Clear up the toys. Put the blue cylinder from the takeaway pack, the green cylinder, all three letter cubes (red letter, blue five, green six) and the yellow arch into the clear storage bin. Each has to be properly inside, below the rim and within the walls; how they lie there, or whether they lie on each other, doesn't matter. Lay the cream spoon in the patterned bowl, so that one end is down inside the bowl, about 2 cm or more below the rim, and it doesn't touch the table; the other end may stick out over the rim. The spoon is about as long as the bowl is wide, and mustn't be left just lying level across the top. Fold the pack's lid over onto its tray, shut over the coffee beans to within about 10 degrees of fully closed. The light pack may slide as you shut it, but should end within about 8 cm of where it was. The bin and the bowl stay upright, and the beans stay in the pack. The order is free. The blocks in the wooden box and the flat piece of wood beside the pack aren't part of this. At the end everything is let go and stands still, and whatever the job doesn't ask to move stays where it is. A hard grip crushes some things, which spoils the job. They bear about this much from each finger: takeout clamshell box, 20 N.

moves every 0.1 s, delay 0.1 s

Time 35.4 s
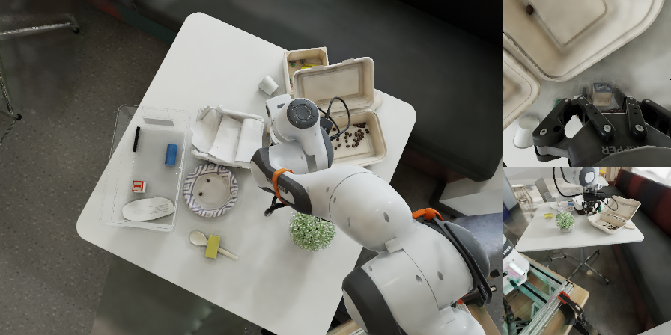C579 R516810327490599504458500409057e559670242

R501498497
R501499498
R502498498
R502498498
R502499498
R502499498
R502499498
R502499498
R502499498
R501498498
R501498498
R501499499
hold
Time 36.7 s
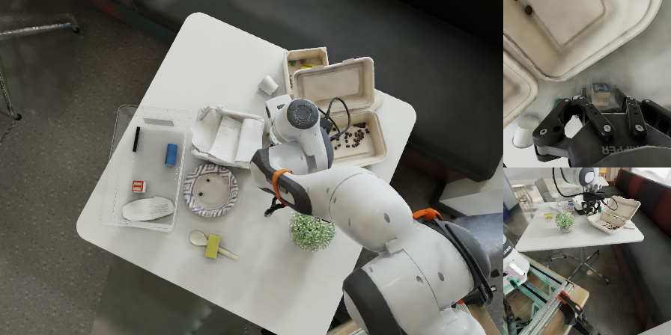C579 R516809326490599504458500409057e559670242

hold
hold
hold
R500500500500500499460
R500501500500500499460
R500501500500500499460
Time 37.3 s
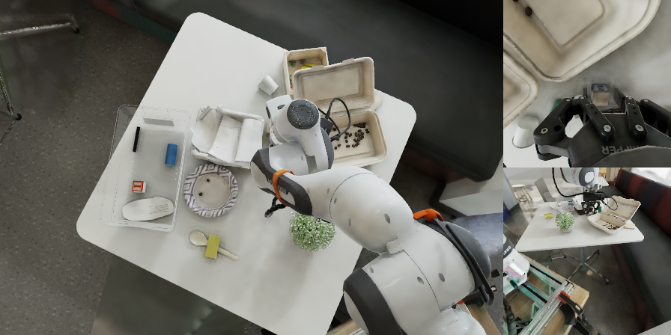C579 R516809326490599504458499409049e559670241

R500501500500500499460
R500501500500500499466
R500501500500500499471
R500501500500500499470
R502484499500500499471
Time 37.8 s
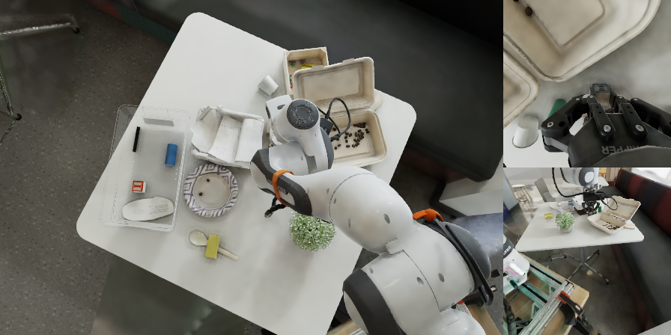C579 R516809326490599504458500409029e559669241

R503468499
R504443497
R505424495500499500490
R499413489500497500490
R493410485500495500490
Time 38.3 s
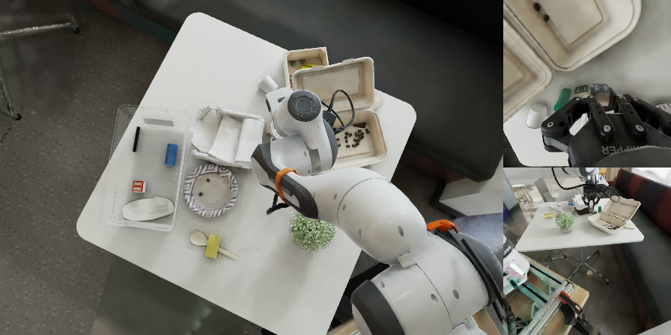C579 R516795327491600504460500408029e562663236

R480421480500494500490
R469435478500494500490
R453456475500494500490
R440471475500494500490
R427489477500494500490
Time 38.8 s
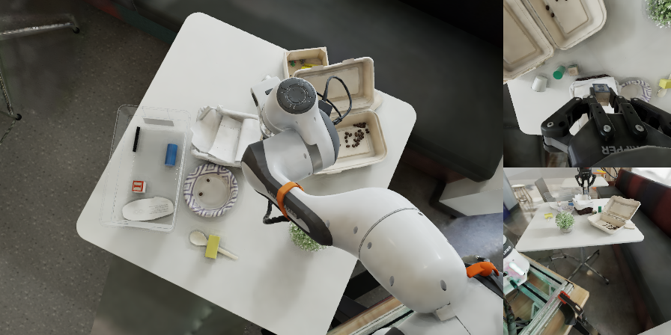C579 R507768320491600503468500405029e565652224

R419500480500494500490
R415509483500494500490
R413515486500495500490
R412519488499495500490
R411519489499495500490
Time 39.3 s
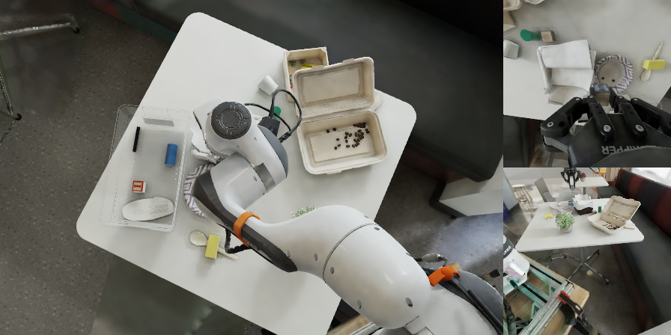C579 R478766307491600503476500403029e557656222

R410520490499496500490
R409521491500496500490
R412528491500496500490
R414535492500496500490
R428545496499496501490
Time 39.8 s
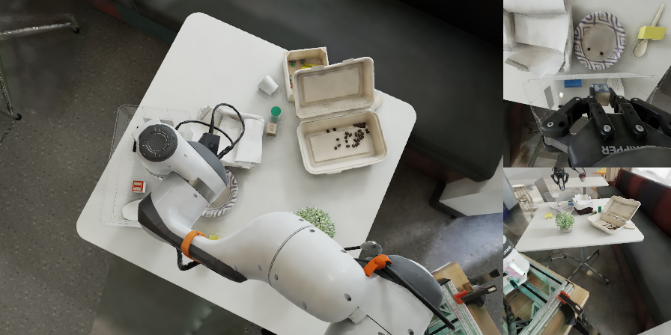C579 R448772298492600502484501401029e542669226

R440553500499496501490
R460558506499496501490
R474558509
R483553510
R486546510
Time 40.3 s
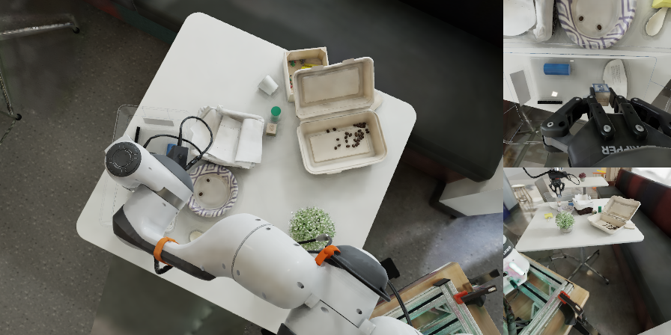C579 R433791294494600501489500401029e531686229

R487538510501499504490
R487533509501499504490
R488529508501499504490
R488526507500500504490
R489519507500500504490
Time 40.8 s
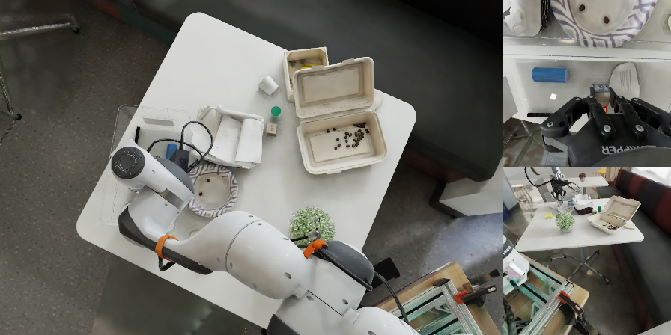C579 R432804295495600501490500401029e528695231

R489512506500500504490
R489507506501500504490
R489505506501500504490
R490504506500500504490
R490505505500500504490
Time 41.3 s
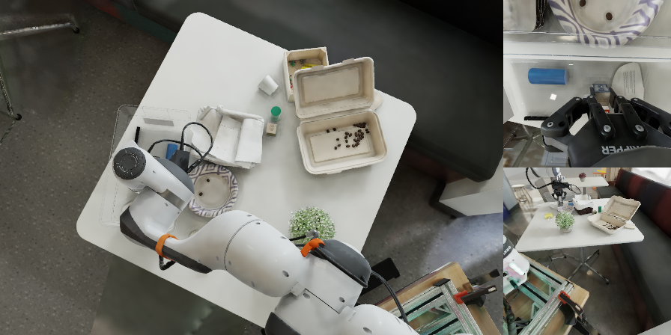C579 R432806295495600501490500401029e527698231

R492505504500500504490
R495505503
R498503503
R500501502
hold
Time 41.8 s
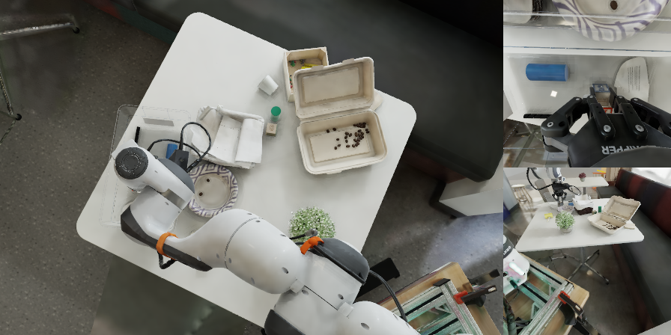C579 R430808297491600501489500401029e527700232

hold
R500499498
R500499498
hold
hold
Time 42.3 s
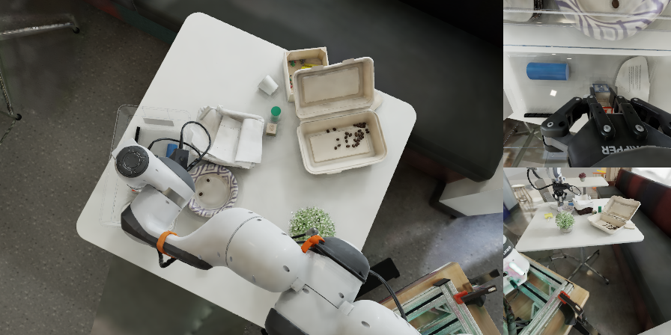C579 R429808297491600501490500401029e527700232

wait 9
R501499499500500499514
R501499499500500499513
R502498500500500499513
R502498500500500499507
R504484500
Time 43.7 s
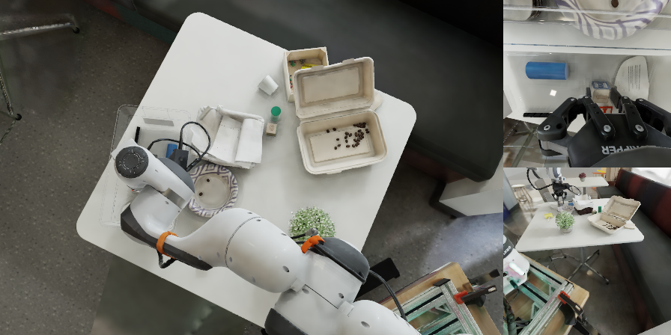C579 R429808297491600501490500401042e528699232

R505470500
R510449500500496499500
R515434500499493500500
R526430503499489500500
R535431506498488500500
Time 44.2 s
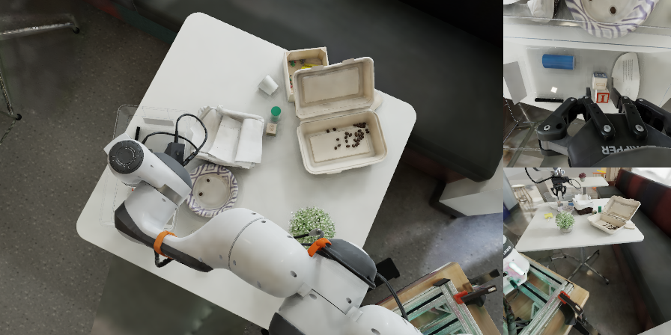C579 R429794298490599502494502400042e530692232

R545446511497487501500
R550460513496486501500
R559477519496486502500
R564489523496486502500
R568496526496487503500
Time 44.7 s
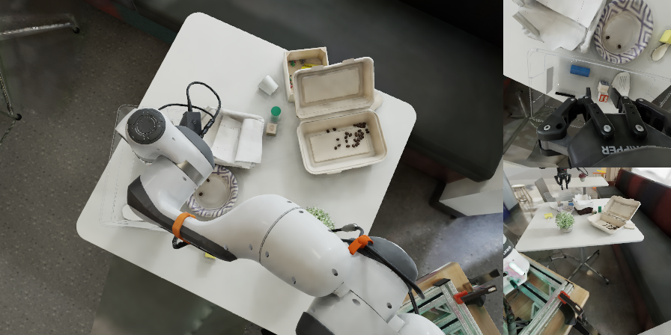C579 R445774308490599501511502401042e541677233

R568498528496489504500
R567499529497490505500
R564498531498490505500
R562499532498490505500
R561500532498489506500
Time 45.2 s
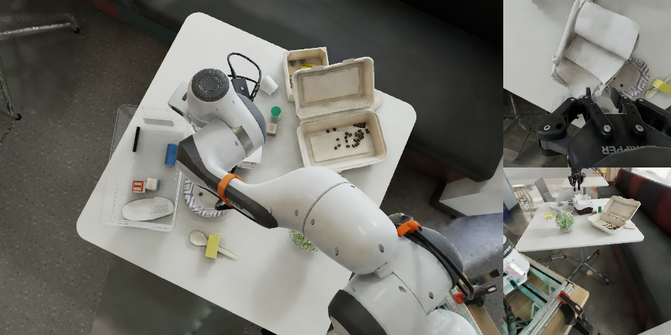C579 R473774323490599496524499403042e553671238

R560503533498488506500
R560506533498488506500
R559510533498487506500
R558514533498486506500
R549521530497484506500
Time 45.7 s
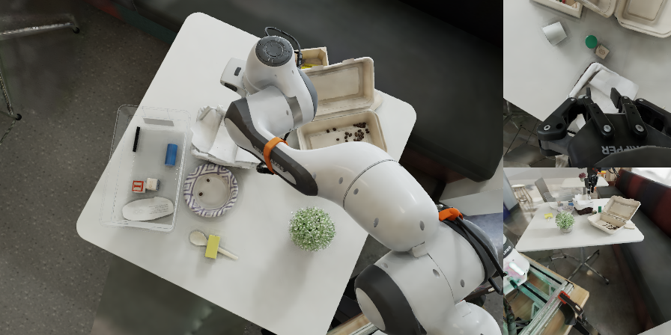C579 R500776338489599494539499408042e564670244

R541527528497484506500
R527531524497484506500
R516534522497485507500
R504534516498487506500
R497533513498488506500
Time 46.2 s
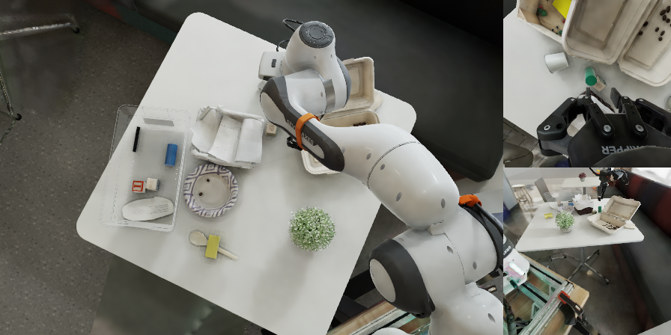C579 R518785346488599489556498417042e571676250

R493523510499492505500
R492513509499496504500
R493505508500498504500
R494501508500499503500
R495500507500500503500
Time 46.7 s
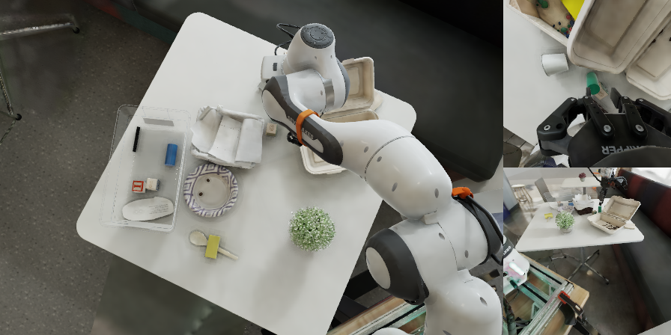C579 R519792347487598487563499422042e571681254

R495501506499500503500
R497502505
R498503504
R499503502
R498501501
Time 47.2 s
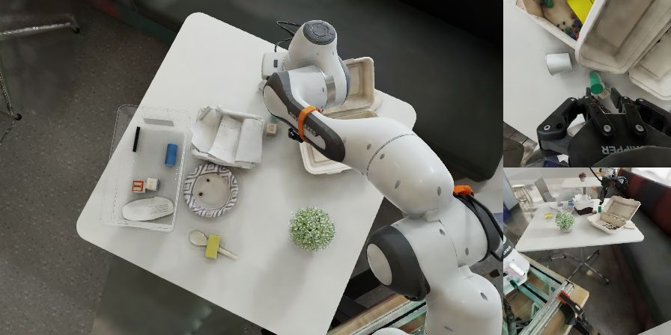C579 R518792349484598487563500422042e572683255

R498500499
R499499499
R500498499
hold
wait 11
R501507498501500499514
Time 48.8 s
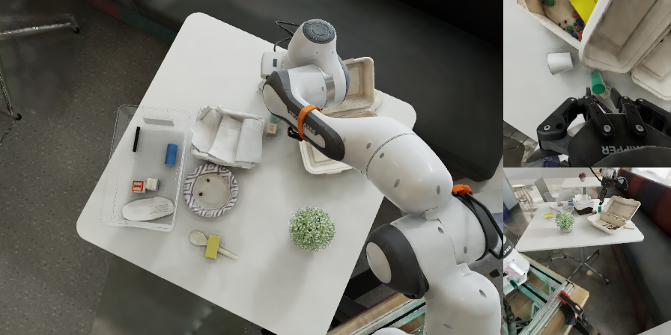C579 R517792349484598486563500423042e572684256

R500514498500500499514
R499521497500500500511
R498525498
R497527501
R496526503
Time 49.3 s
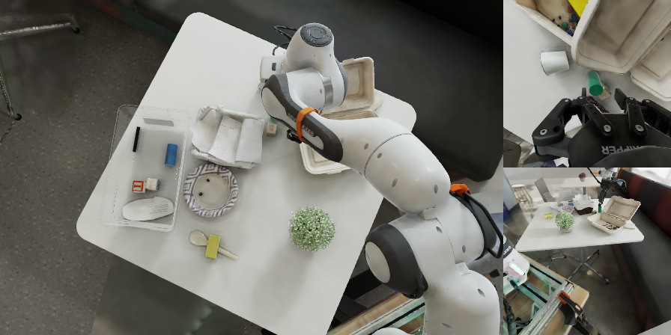C579 R517796347485598484564498423057e572685256

R495524504503501501500
R495521505503501501500
R496516505503501500500
R497511506
R498508506503501500500
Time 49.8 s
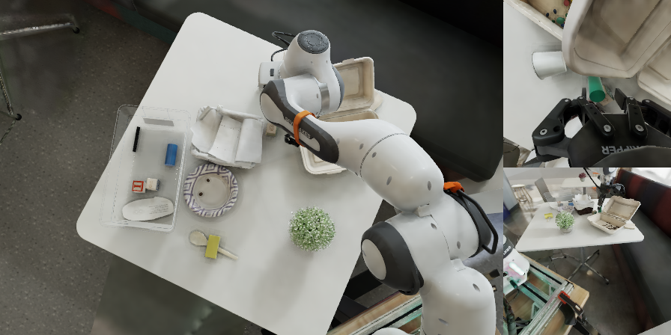C579 R516801346485598484564498423057e571687257

R498507507503501501500
R498507507503501501500
R499507506
R499507504
R499506502
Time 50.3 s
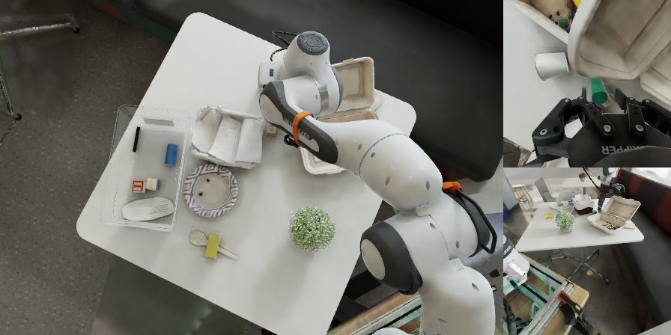C579 R516802347484598486564499423057e571687257

R499503501
hold
hold
hold
hold
R500499500499500500460
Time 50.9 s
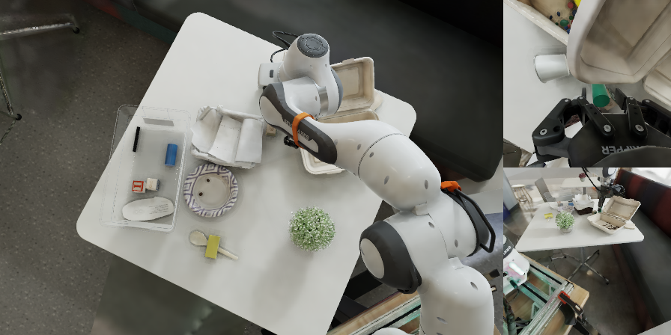C579 R516804348484598487564500423057e571688257

R500499500499500500460
R500499500499500500460
R500499500499500500460
R500499500499500500466
R500499500499500500471
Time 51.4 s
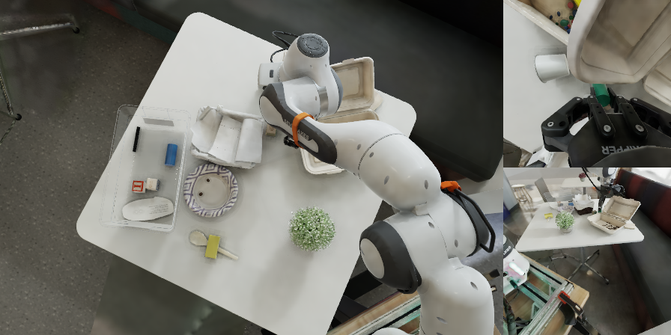C579 R516804348484598487564500423028e571688257

R500499500499500500472
R501484501499501500472
R502469502
R502447502500505500490
R501428500500509501490
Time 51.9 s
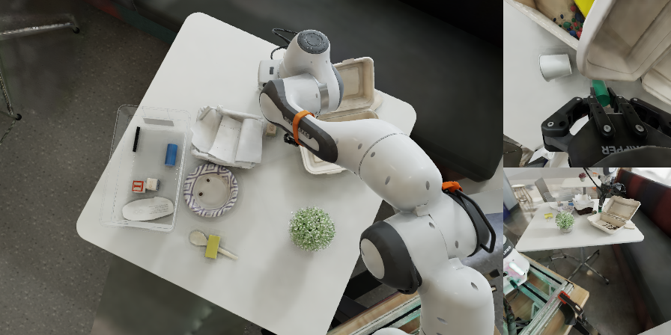C579 R516800349484598487563500422028e571687256

R494417494499512501490
R487414488498514502490
R474426481498515502490
R463439475498515502490
R449459468498516502490
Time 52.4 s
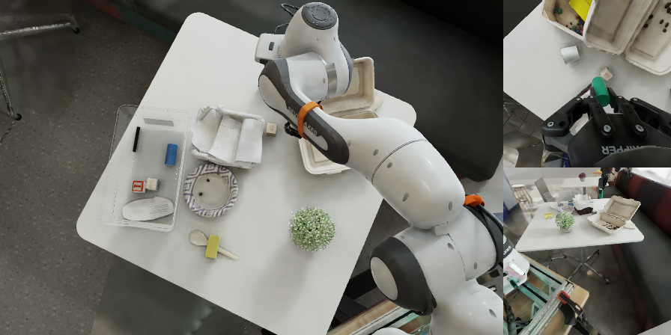C579 R511771350482598491551501414028e571675250

R440474463498516502490
R432489460498515502490
R428498460499514502490
R426505462500512502490
R426508463500511502490
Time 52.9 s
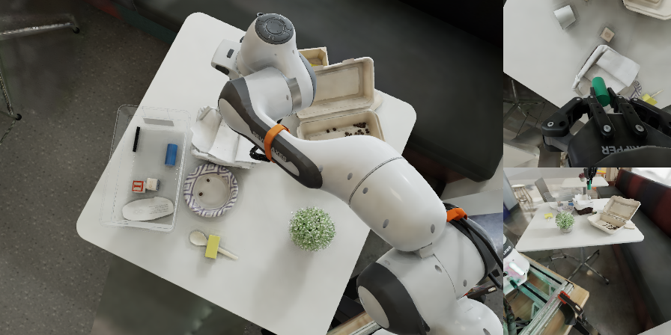C579 R486762338480598492535500406028e563671244

R427510466501510502490
R427512469501510502490
R426515473501511502490
R425516476502512502490
R424520479502512502490
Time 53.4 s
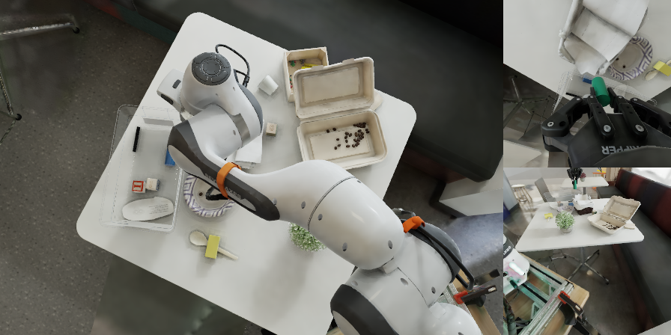C579 R458765321478597493524499403028e552674239

R424522480502513501490
R426528482502515501490
R428533485502516502490
R439539490503517502490
R450543496503518502490
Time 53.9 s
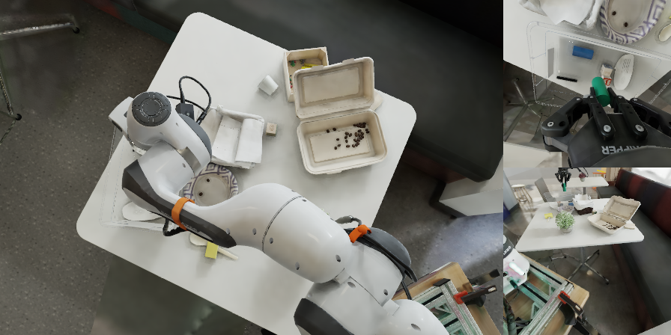C579 R431773308477597496507498400028e538685236

R467546503503516502490
R480546508503513502490
R490543512502508502490
R495540512502505502490
R496534511502503502490
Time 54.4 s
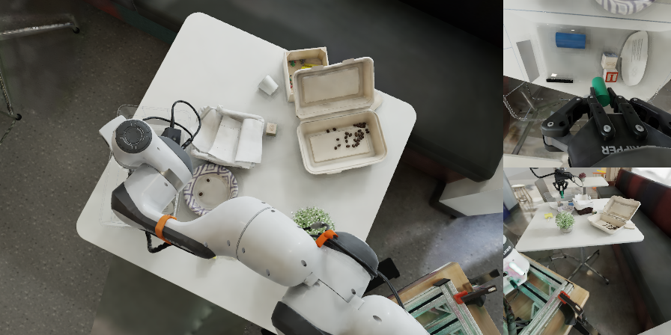C579 R421789305476597500492498400028e530698235

R496530509502502502490
R496525508502502502490
R496522508503501502490
R496515507503501502490
R496509507502501502490
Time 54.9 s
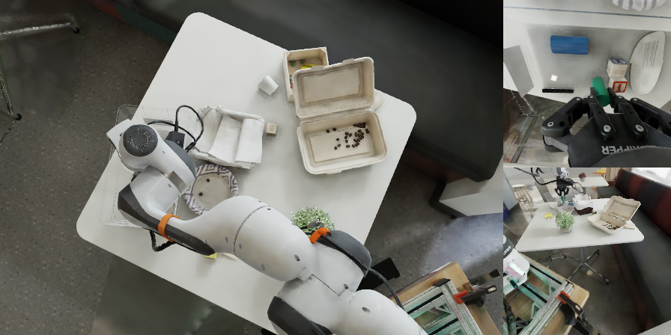C579 R421800306476597501491498400028e529704236

R496504506
R496501506
R497501505
R498502504
R498503504
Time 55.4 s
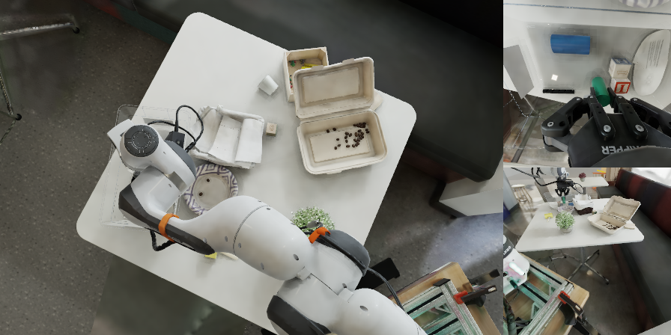C579 R421801307475597501490499400028e529706236

R499503503
R499502502
hold
hold
hold
